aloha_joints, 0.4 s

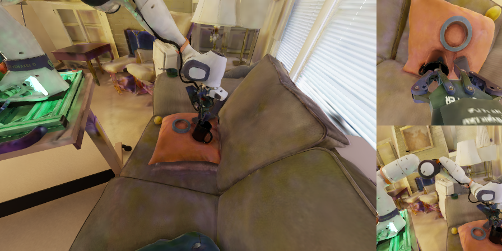R joints -11 77 -10 -64 13 132 -14, 642 -225 188, -16 2 -99, 19 98 -1, 45. Camera 355 -744 685, 28 68 -68, 93 -37 1
[-0.197, 1.346, -0.181, -1.113, 0.229, 2.296, -0.238, 0.51]

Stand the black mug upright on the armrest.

[-0.210, 1.421, -0.173, -1.011, 0.234, 2.292, -0.231, 0.51]
